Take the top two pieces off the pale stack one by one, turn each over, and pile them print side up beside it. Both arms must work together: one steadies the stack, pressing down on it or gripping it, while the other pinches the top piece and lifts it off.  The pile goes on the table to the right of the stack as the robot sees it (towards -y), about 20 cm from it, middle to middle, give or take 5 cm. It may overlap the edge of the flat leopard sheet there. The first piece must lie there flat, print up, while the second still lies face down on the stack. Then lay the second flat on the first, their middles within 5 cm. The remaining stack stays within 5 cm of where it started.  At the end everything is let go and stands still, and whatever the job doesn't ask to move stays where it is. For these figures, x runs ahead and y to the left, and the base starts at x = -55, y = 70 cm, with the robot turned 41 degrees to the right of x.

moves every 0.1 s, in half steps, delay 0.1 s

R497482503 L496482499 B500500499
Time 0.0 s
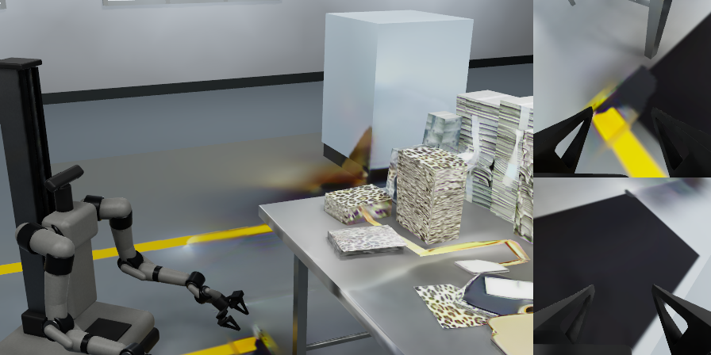C520 R432855651566566465470480407089e324802697 L475855785574566488467520408089e361802813

R496456499502502499500 L483470493499500504500
R492432502 L479446492497500505500
R489420506504500499500 L473440494496500506500
R484418503504500501500 L468440500498498507500
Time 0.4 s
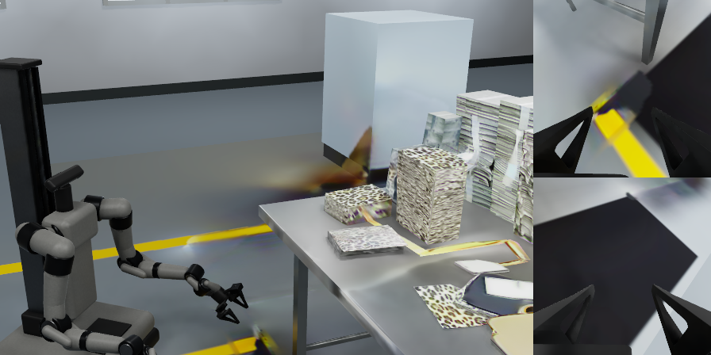C520 R431845653566568467471482406089e322802697 L474842783574566486466518407089e360802814

R483418499504502501500 L468438500498498507500
R487418504e501502502 L471434495497498505500
R486418509504500501500e505500503 L472434497497498505500e494506494
R485420505504502501500 L472436497498498507500
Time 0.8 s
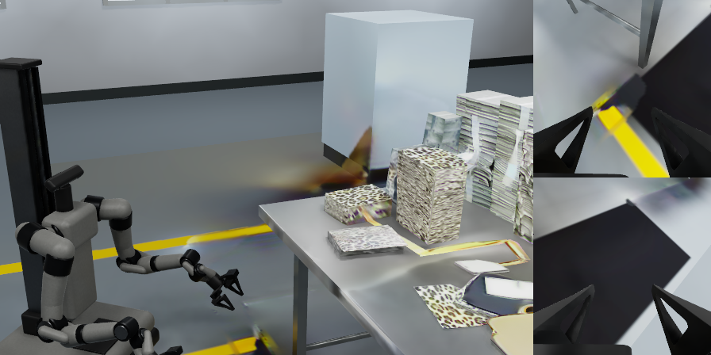C520 R427830655565570469471485405089e321802695 L469827783572568486467516407089e359802816

R489416506506502498500 L473436494496500508500
R492412507506500498500 L475432489494500506500
R494406508506500498500 L481424487493500504500
R494406506 L481420485495500504500
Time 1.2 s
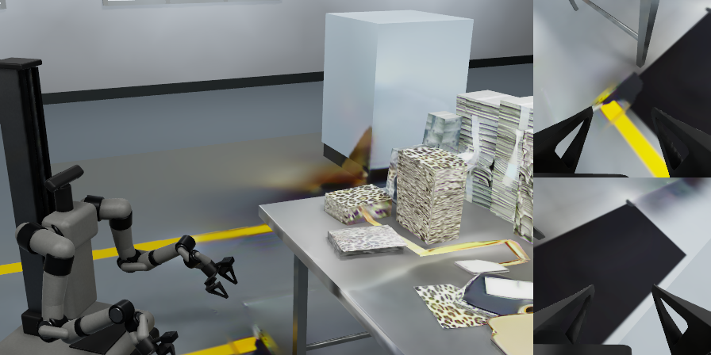C520 R424816657563573472471488405089e323801694 L464814783569571485467513407089e361801815

R494406506503500497500 L481422487495500504500
R495408510505500496500 L481422487495500504500
R494406508506500498500 L482422489495500504500
R489406499 L482420495495504497500
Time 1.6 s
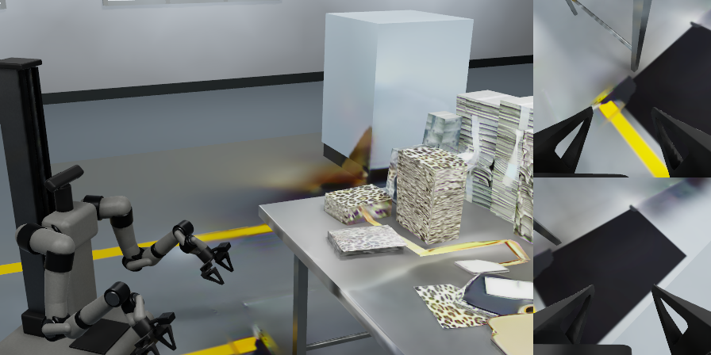C520 R423800661564573477472494404089e327796691 L460798778568571479465507407089e366797814

R490436489 L489448504502496506500
R491432497501504502500 L486448496499500503500
R494448500 L486462494501498510500
R492436502504502501500 L483456493497500505500
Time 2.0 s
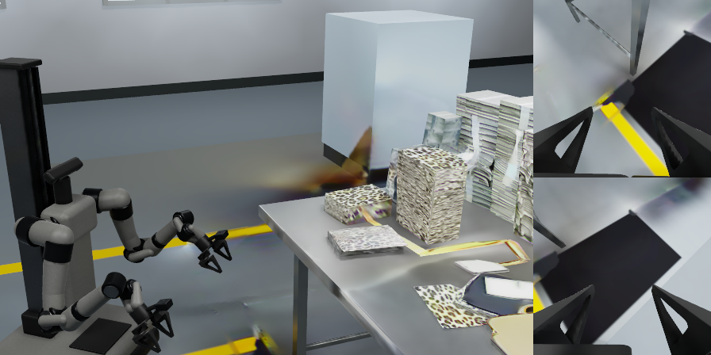C520 R421790660564573476472493404089e326786688 L459787780569570480465508406089e366789815

R494450502 L483466493499496511500
R492436502 L483454493497500505500
R494452500 L483466493501498510500
R492434502502502499500 L486454494497500503500
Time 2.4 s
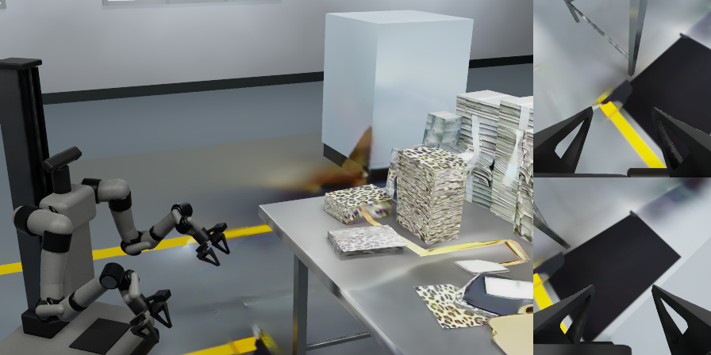C520 R420783661563574478472495404089e325777689 L458779779568571480466506406089e365780815

R493450498 L483466493499498511500
R494434502503502501500 L484452490497502505500
R496450501 L485464492499498511500
R495434504503502501500 L485456492497500505500
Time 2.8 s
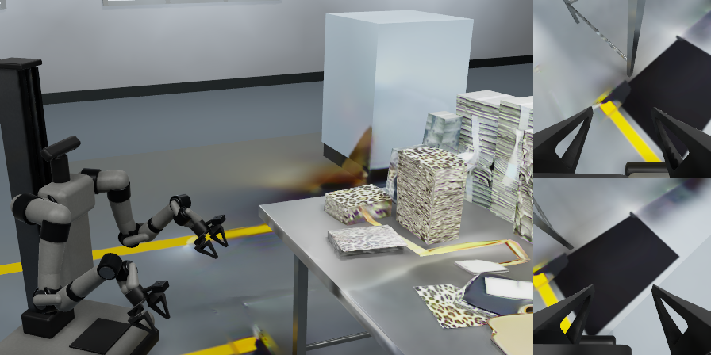C520 R419775662562575479472497404089e324768690 L456771778567571479465504406089e363771814

R496450501 L484466490499498511500
R495436504504502499500 L484452490497500503500
R494450500 L484464490501498510500
R494434502502502499500 L484454490497500505500
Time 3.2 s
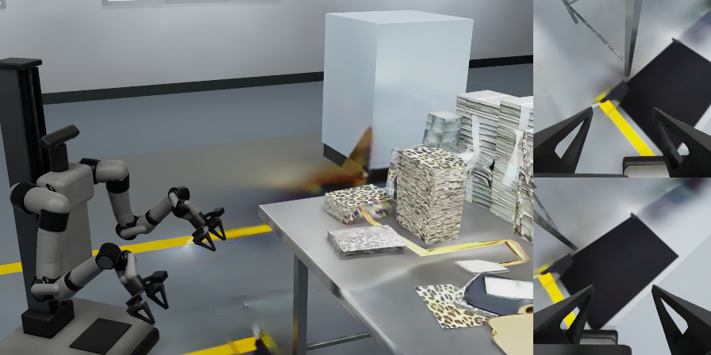C520 R418767663562576481472499404089e323759691 L454764777566572478465503406089e362762813

R496452499 L487464492499498511500
R496434501502500499500 L485456492497500505500
R498448501 L485464492499498511500
R496436501503500501500 L484454490497500505500
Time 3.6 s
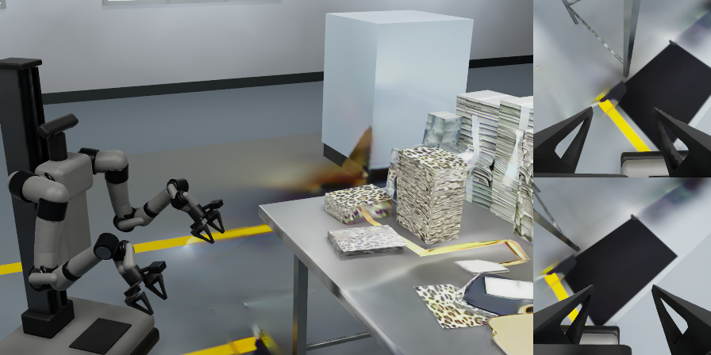C520 R417759663562577481471500404089e322750692 L453756776564573477465501406089e360753812

R496450501 L486464490501498508500
R497436503504500499500 L486454490497500505500
R498450501 L484464490499498511500
R497436503504502499500 L487454492497500505500
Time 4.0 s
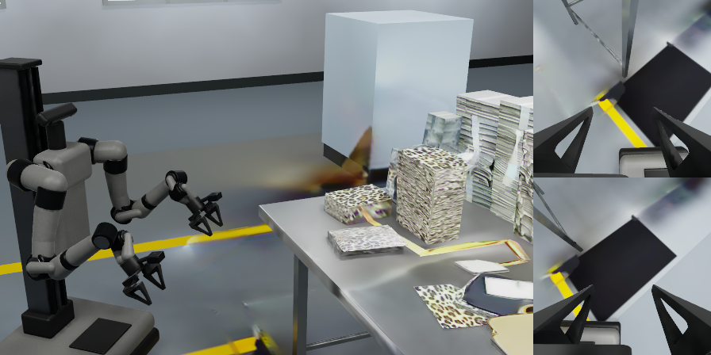C520 R416751664561577483471502404089e321741692 L452748775563574476466499406089e359744810

R498452501 L487466492499498511500
R499434503502500499500 L486454490497500505500
R500450500 L484466490499498509500
R497438503504500501500 L486454488497500505500
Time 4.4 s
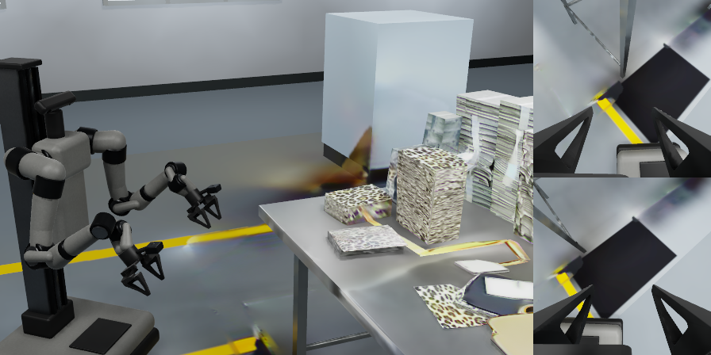C520 R416743665561578484471503404089e321731693 L451740773562575476466497406089e358734809

R497452499e499446515 L488464489499500509500
R499436504 L488452489497500505500
R498450501 L486466490499498509500
R500432506504500499500 L486454488497500505500
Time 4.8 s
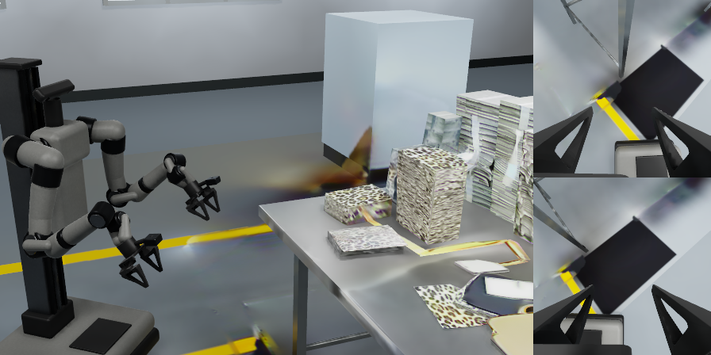C520 R415735665560578486471505404089e320722695 L450732772560576475467495406089e357725808

R498450501 L486466490499500509500
R499436503504500501500 L487454487497500505500
R500450500 L488466489499500509500
R499436504504500499500 L488450489499498509500
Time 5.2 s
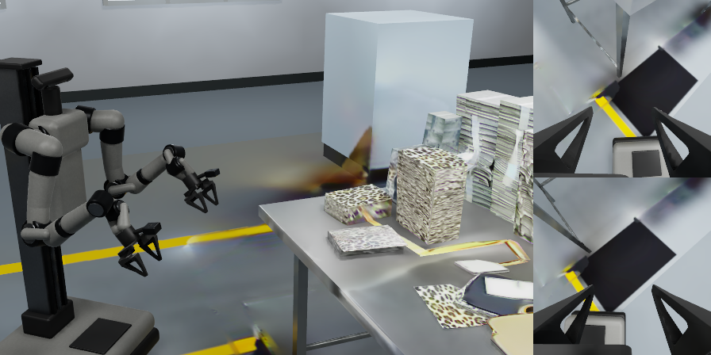C520 R414727666559580488471507405089e320713695 L449724770559576474467493406089e356716806

R499420503506502498500 L489438485494502502500
R499436504 L487452485499500509500
R498432494500502500500 L487448487497500503500
R500450494 L486462488499500511500
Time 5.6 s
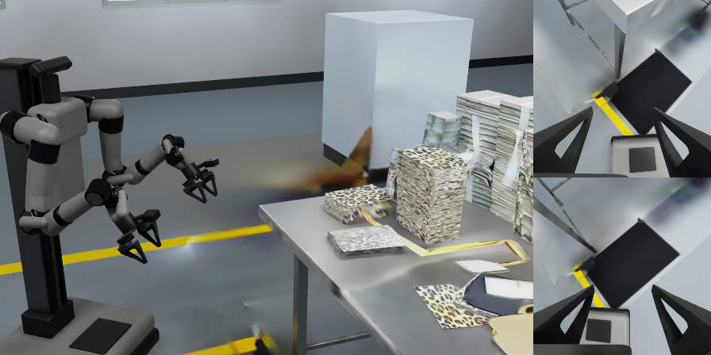C520 R414718668560580491471511405089e320703696 L448714769558576472467491406089e356706805

R499436498503500501500 L487454487496500506500
R498452494 L488462489499498511500
R501436502503500501500 L489452485497500505500
R502450499e501444510 L488464489501500510500
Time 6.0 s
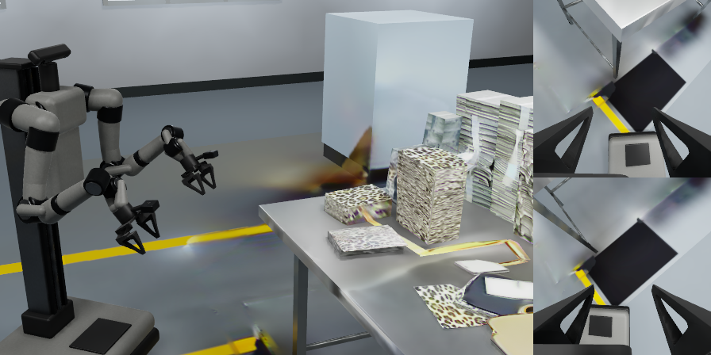C520 R414710667558581492471512405089e320693696 L447706767557577471467489406089e355696803

R500436500504502499500 L489452487497500505500
R500450500 L489466491499498509500
R502432508504500499500 L489452485496500506500
R500448500 L488466489499500509500
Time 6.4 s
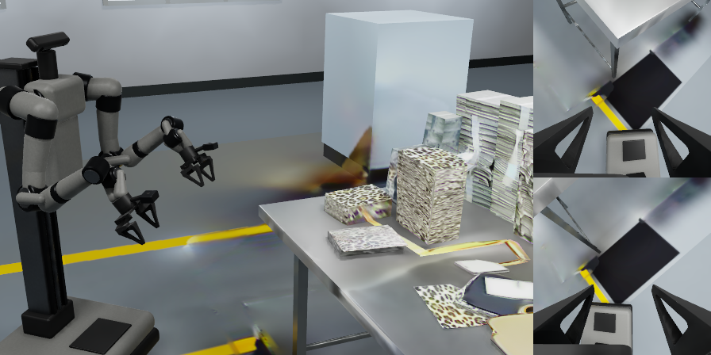C520 R414702668558581494471514405089e320683697 L447698766555578471468487406089e355687802

R500436500502500499500 L487450485499500509500
R499420498504502499500 L488438481494502502500
R503436501 L489450485499500509500
R500432494503502501500 L489448485496500506500
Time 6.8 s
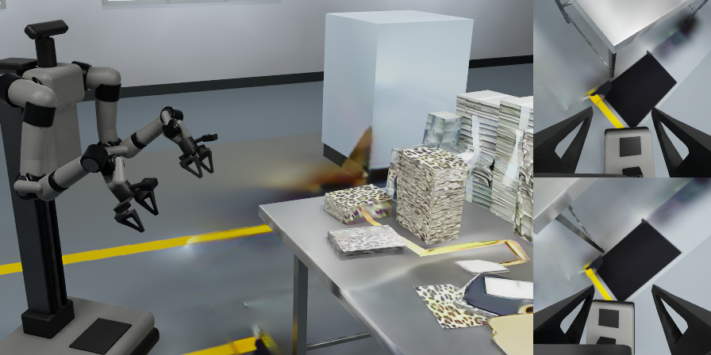C520 R413692670558581498471518406089e319674697 L446688764554578469468485407089e354677800

R499450492 L487462487499498511500
R501432497 L489452485497500505500
R503448495 L488464489501500510500
R502434499502500499500 L489450485497500505500
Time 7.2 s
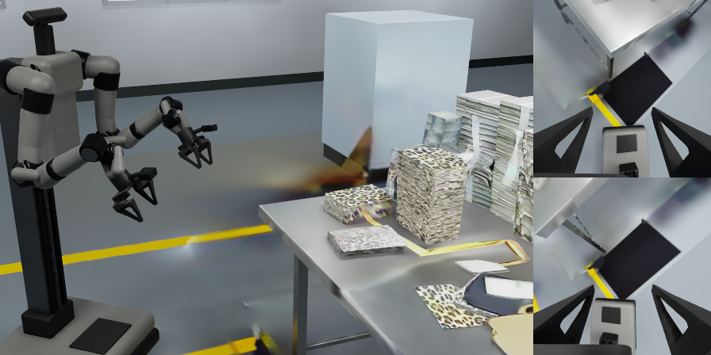C520 R413684670558582498471518406089e319664697 L446680762552579468468483407089e354667798

R501450497e501442510 L488464489499500511500
R500436500504500501500e513442513 L489450485496500506500
R500450500 L491464490499500509500
R502434506504500499500 L489448487499500509500
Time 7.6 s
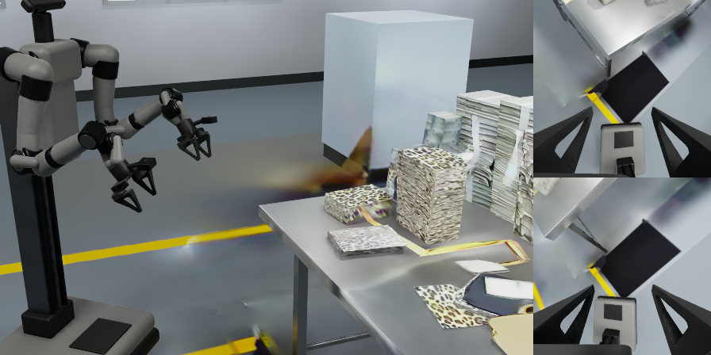C520 R413676671557582501472521406089e319654697 L445672760550580467469481407089e353657797

R501450496 L490464489501500508500
R501468496 L491478490500500506500
R500484494e510498505 L492494494e496498495
R501492496e513512508 L492502496e495514497
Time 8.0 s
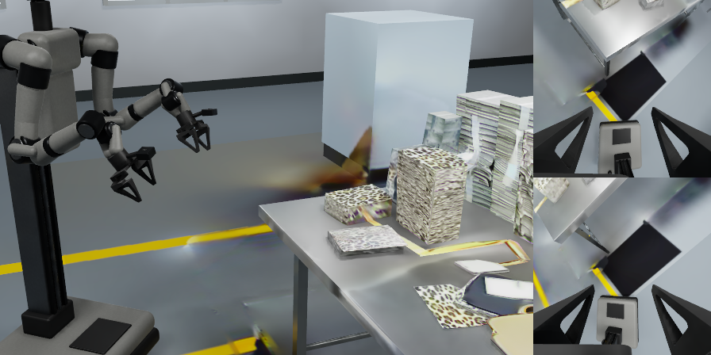C520 R413671669557582500471521407089e319647698 L445667759549581467470480407089e353650796

R500494500e512516505 L492506496e495516497
R501492502e511514503 L492506496e495518497
R499494496e511514501 L493506498e496518499
R501496496e511514503 L496504499e496518501
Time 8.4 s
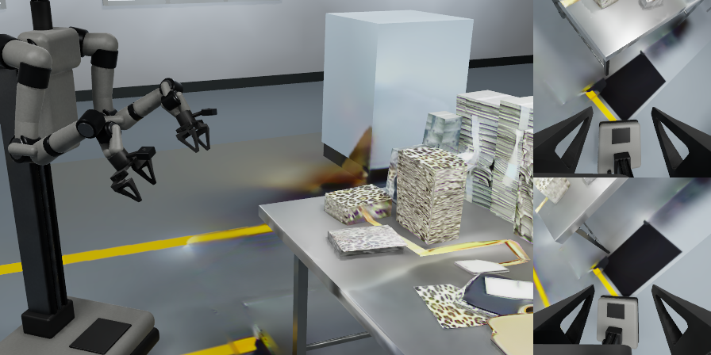C520 R413671670557582501471521407089e319647698 L444668759548581467470480407089e353650796

Re511514503 Le498516501
R501496502e511514501 Le498516501
R503496501e510514499 Le498516501
Re510514499 Le499516503
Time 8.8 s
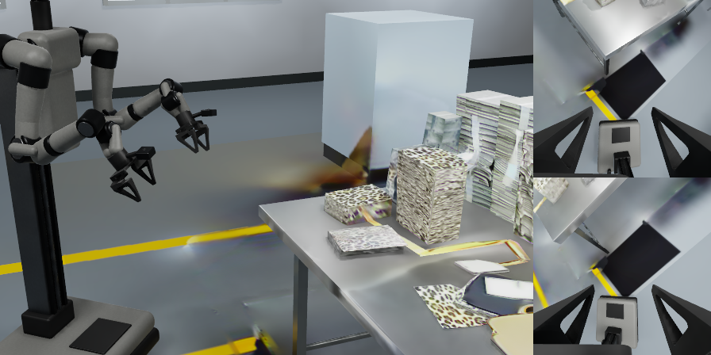C520 R413671670557582501471521407089e319647698 L444668759548581467470480407089e353650795

Re510514499 Le499516503
Re511514501 Le499516503
B504497502
B508494504
B512491506
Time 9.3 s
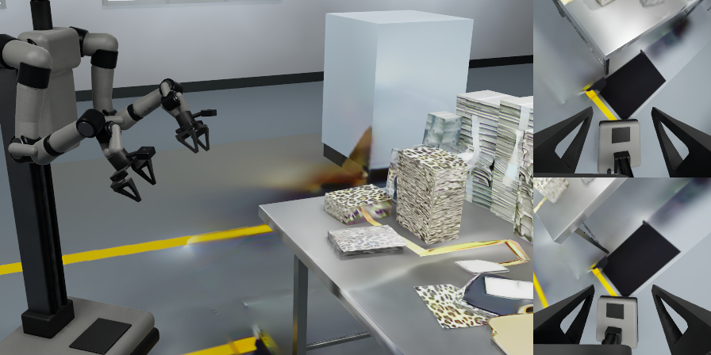C520 R413671669557582500470521407089e320647698 L444668759547582467470480407089e353650795

B515490507
B516489508
B517489508
B517489507
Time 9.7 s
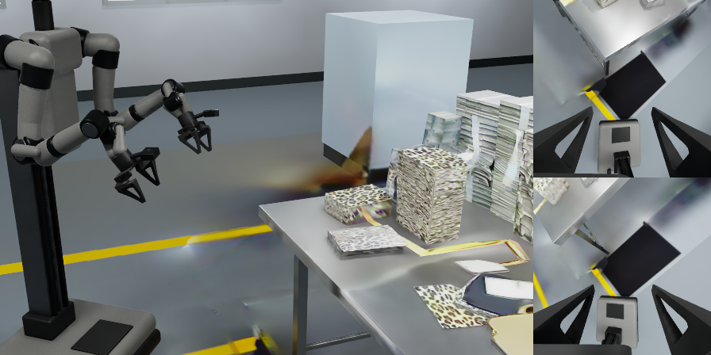C520 R417671667557582501472521406089e323647695 L447668757548582468471480406089e355650792

B517489507
B517489507
B516489507
B516489508
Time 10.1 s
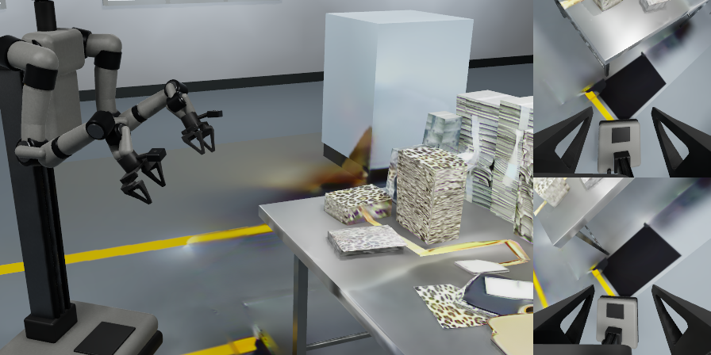C520 R422671665557582502473521406089e327647691 L450668755548582468473480406089e358650789

B516489508
B516489508
B516489508
B516489507
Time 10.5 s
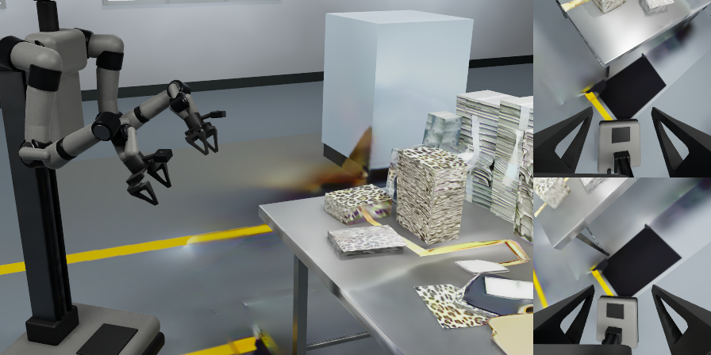C520 R427671663557582503475521406089e332647687 L453668754549582469474480406089e361650786

B517489507
B517488507
B517488507
B516488508
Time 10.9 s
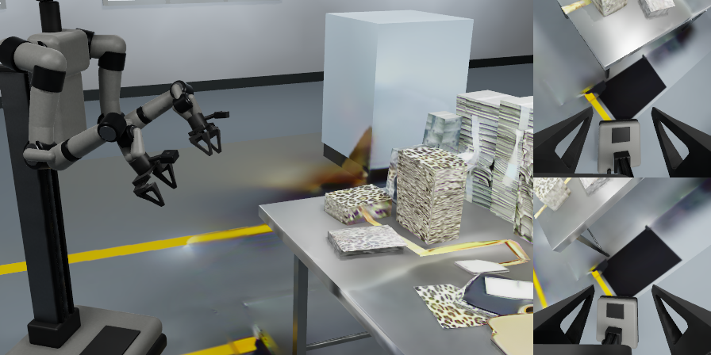C520 R431671661557582504476521405089e336647684 L456668752549582470476480405089e363650783

B516489508
B516489508
B516489507
B517489507
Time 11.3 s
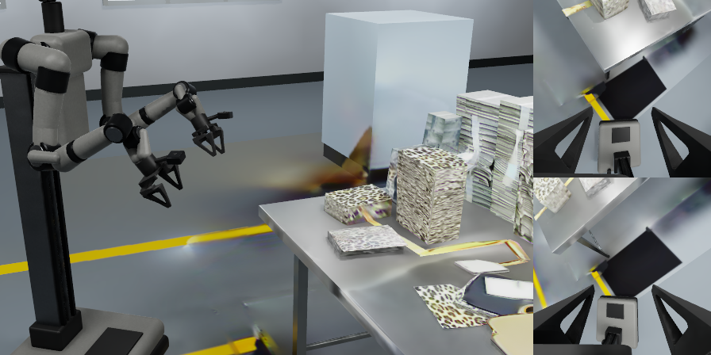C520 R436671659557582505478521405089e340647680 L459668751550582471477480405089e366650780

B517489507
B517489507
B516489508
B516489508
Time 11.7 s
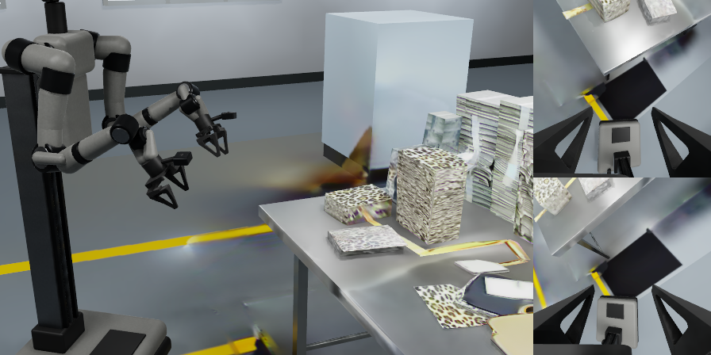C520 R441671657557582506479521404089e344647677 L463668749550582471479480404089e369650777

B516489508
B516489507
B516488507
B516488507
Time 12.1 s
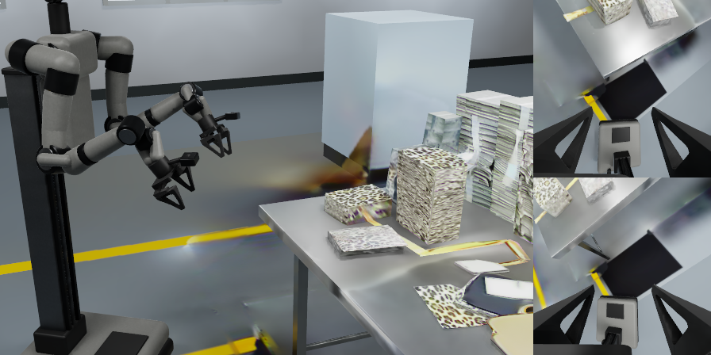C520 R445671656557582507481521404089e349647674 L466668748551582472480480404089e372650774

B516488507
B517489507
B517489508
B517489508
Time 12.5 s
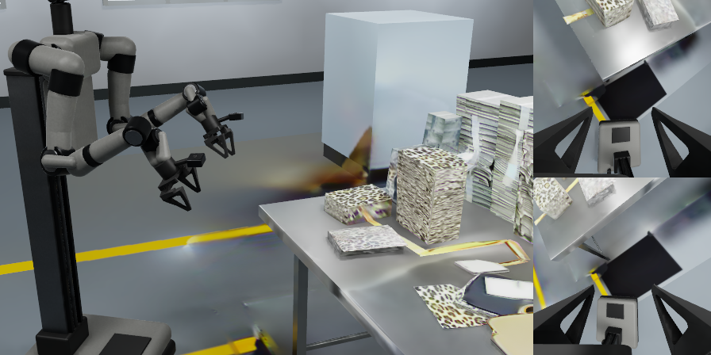C520 R450671654556582508482521404089e353647670 L469668746551582473482480404089e374650771

B517489508
B516489508
B516489507
B516489507
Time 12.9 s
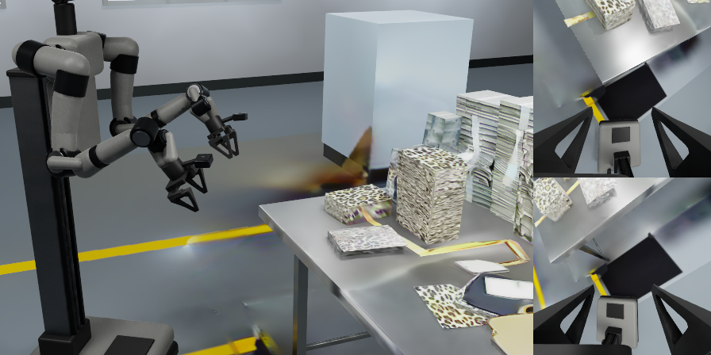C520 R455671652556582509484521404089e358647667 L472668745552582474483480403089e377650768

B516489507
B516488507
B516488508
B516488508
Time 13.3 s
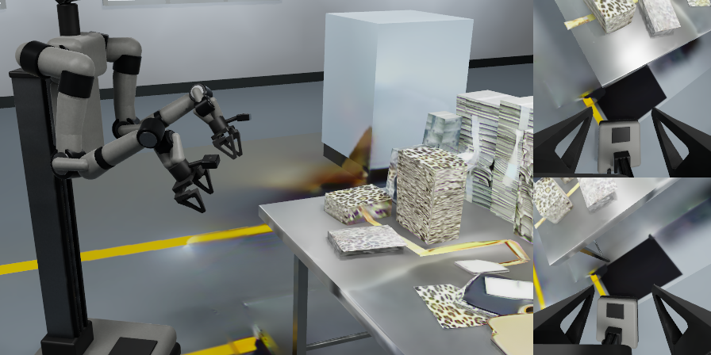C520 R460671651556582509486521403089e362647664 L476668744552582475485480403089e380650765

B516489508
B517489507
B517489507
B517489507
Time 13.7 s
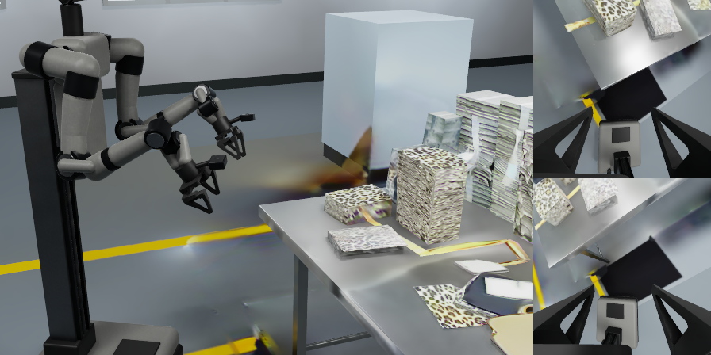C520 R464671649556582510487521403089e367647661 L479668743552582476486480403089e383650763

B516489507
B516489507
B516489508
B516488508
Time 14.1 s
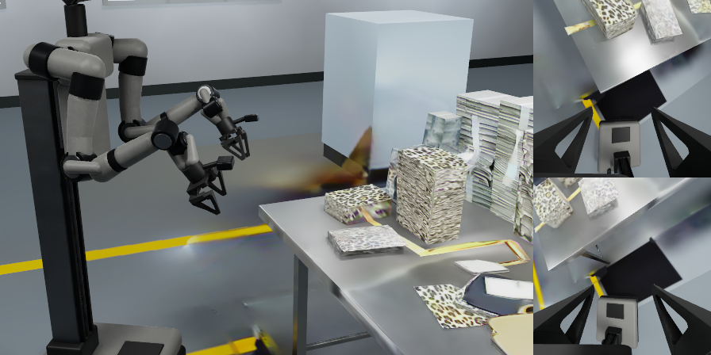C520 R469671648556582511489521403089e372647658 L482668741553582476488480403089e386650760

B516488508
B516488508
B516489507
B516489507
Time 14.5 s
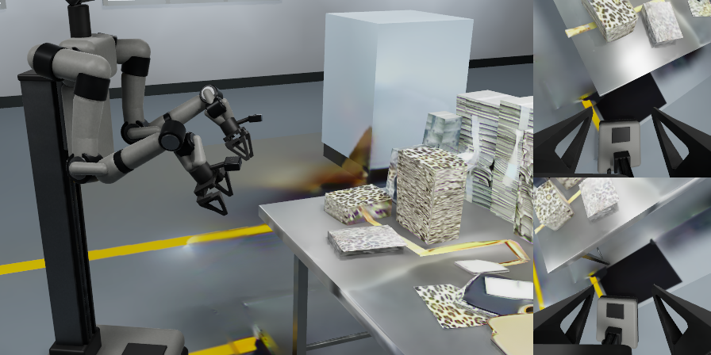C520 R474671646556582512490521403089e376647655 L486668740553582477490480403089e389650757

B516489507
B516489508
B517488508
B517488508
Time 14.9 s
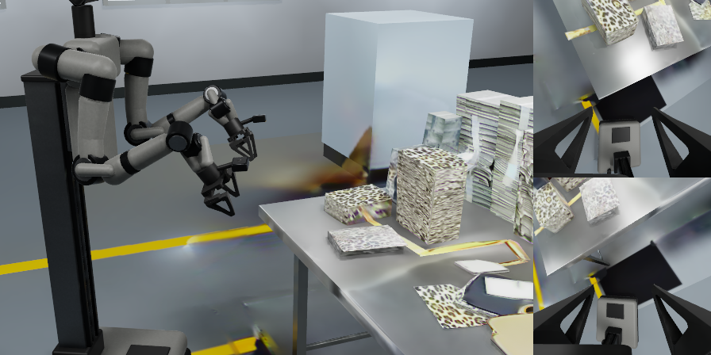C520 R479671645555582513492521403089e381647653 L489668739554582478491480402089e392650755

B517488507
B516488507
B516489507
B516489507
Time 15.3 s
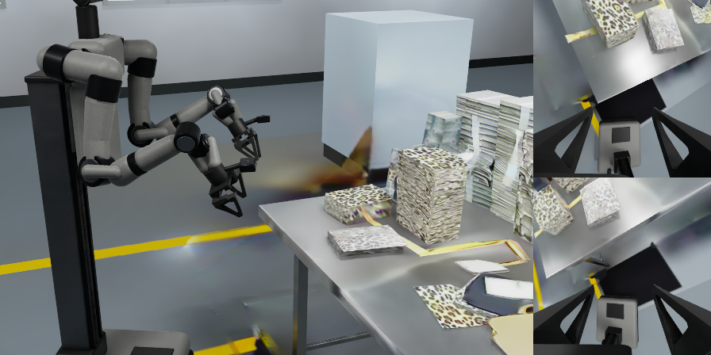C520 R484671644555582514493521402089e386647650 L493668738554582479493480402089e396650752

B516489507
B516489508
B516489508
B516489508
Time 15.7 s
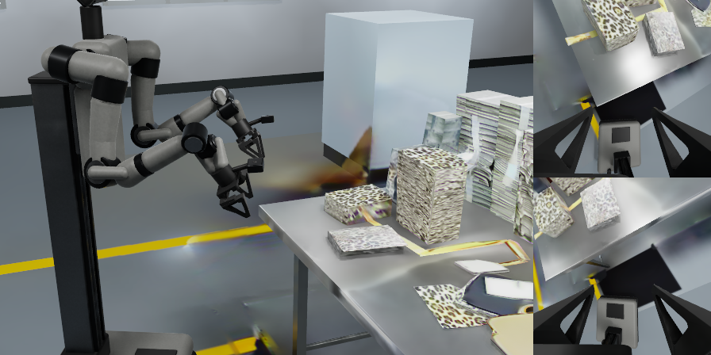C520 R489671643555582515495521402089e391647647 L496668737554582480494480402089e399650749

B516488507
B516488507
B516488507
B517488508
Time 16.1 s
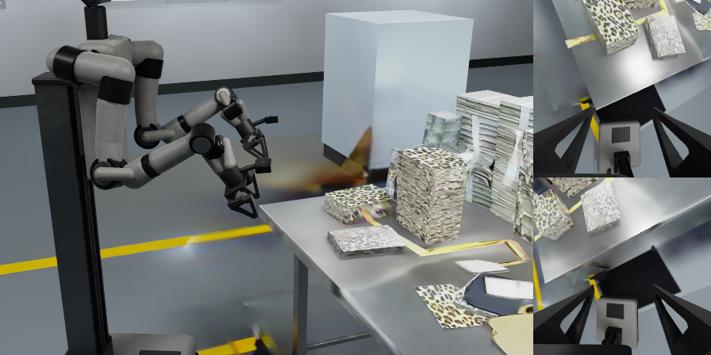C520 R494671642555582516496521402089e396647645 L499668736555582481496480402089e402650747

B517489508
B517489508
B516489507
B516489507
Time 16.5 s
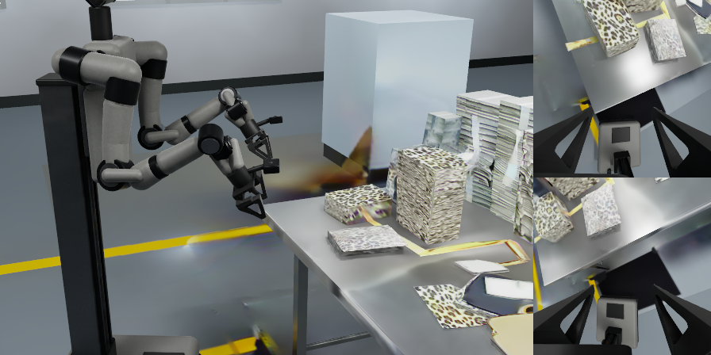C520 R499671641555582517498521402089e401647642 L503668736555582482497480402089e405650745

B516488507
B516488507
B516488508
B516488508
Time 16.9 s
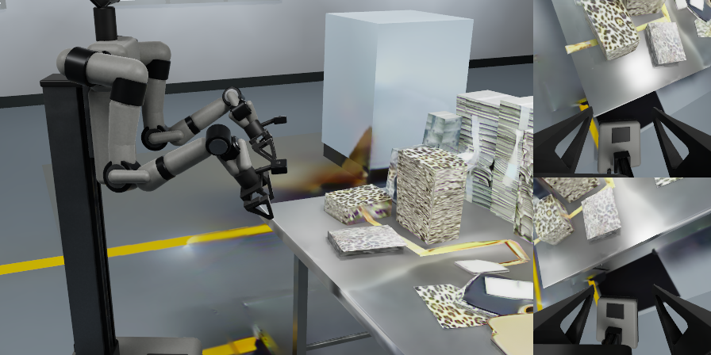C520 R504671640554582517500521402089e406647640 L506668735555582483499480402089e409650742

B516489508
B516489507
B516489507
B516489507
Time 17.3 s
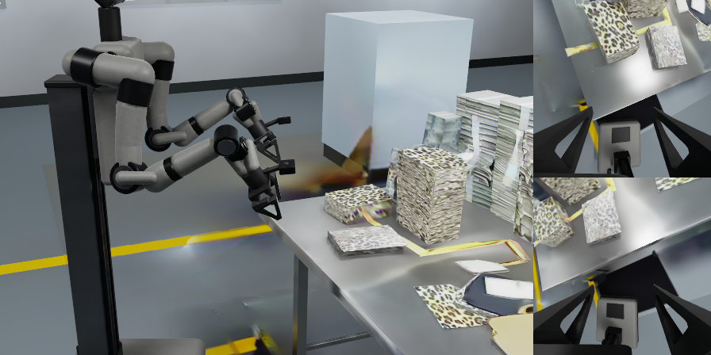C520 R509671639554582518501521402089e411647637 L510668734555582483501480402089e412650740

B516488507
B516488508
B516488508
B516488508
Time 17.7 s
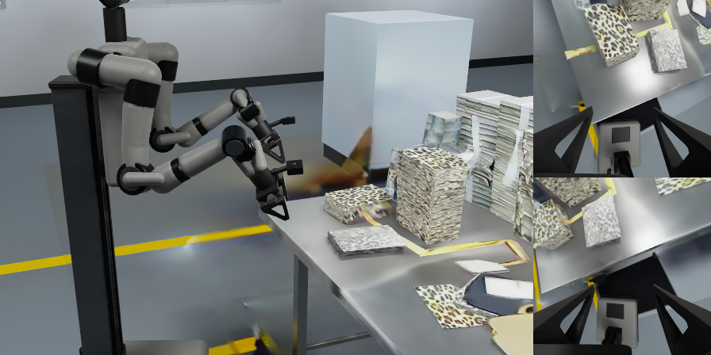C520 R514671639554582519503521402089e415647635 L513668733556582484502480402089e415650738

B516489507
B516489507
B516489507
B516488508
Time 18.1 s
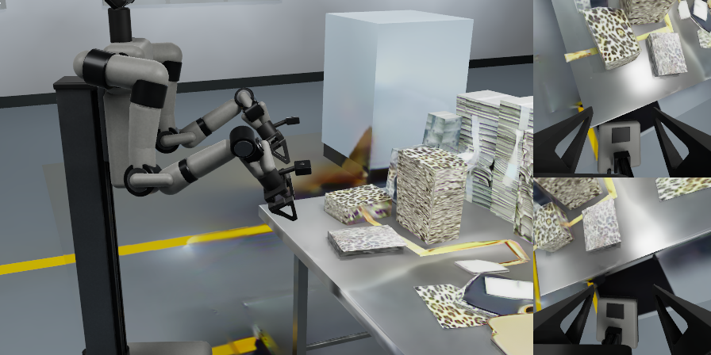C520 R519671638553582520504521402089e421647633 L517668733556582485504480402089e419650736

B516488508
B516488507
B517488507
B516489507
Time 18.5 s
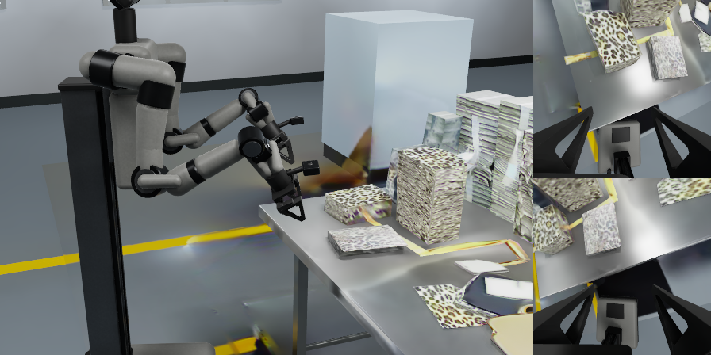C520 R524671638553582521506521402089e426647631 L520668732556582486505480402089e422650733

B516489507
B516489508
B516488508
B516488508
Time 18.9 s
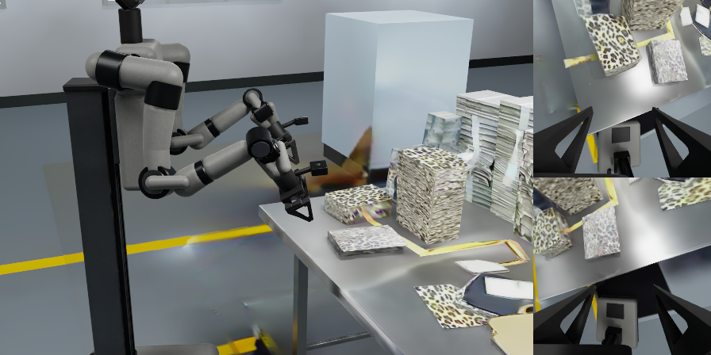C520 R529671637553582522507521403089e431647629 L524668732556582487507480402089e426650731

B516488508
B516488507
B516489507
B516489507
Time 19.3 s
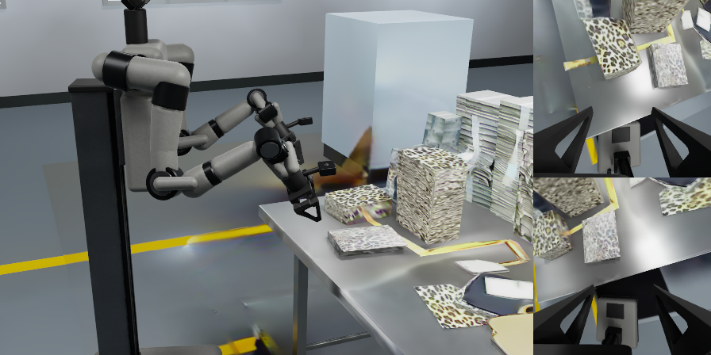C520 R534671637552582523509521403089e436647627 L527668731557582488508480402089e429650729

B516489507
B516488508
B516488508
B516488508
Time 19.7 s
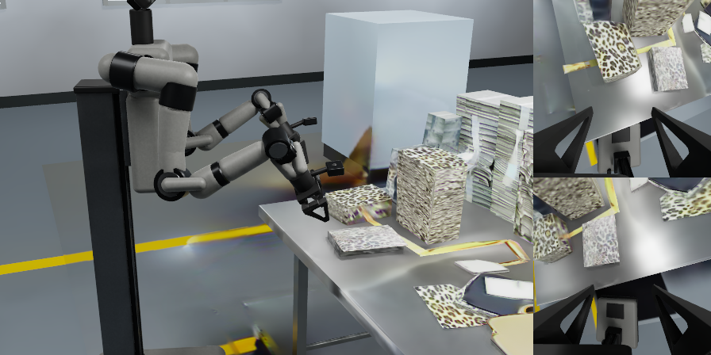C520 R539671637552582523511521403089e441647625 L531668731557582489510480403089e433650727

B516488507
B516489507
B516489507
B516489507
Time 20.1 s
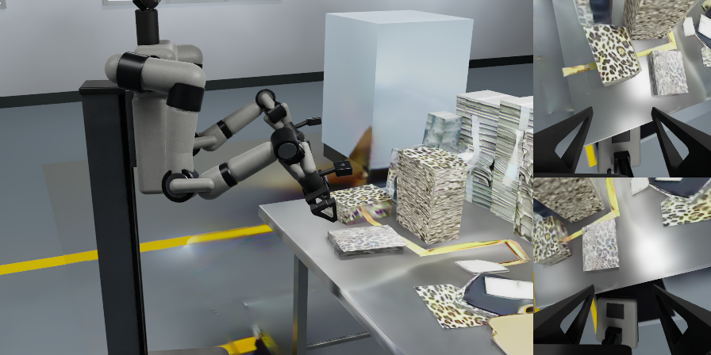C520 R544671636552582524512521403089e446647623 L534668730557582490511480403089e436650725

B516488508
B516488508
B516488508
B516488507
